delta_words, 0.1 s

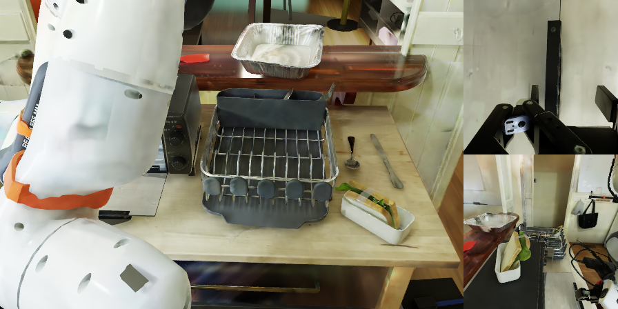R -331 666 661, 34 92 20, -2 22 -98, 62. Camera 713, -1 60 80, 100 2 0

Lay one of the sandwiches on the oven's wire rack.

R right 3 up 34 near 10 tipaway 1 cw 1 close 1
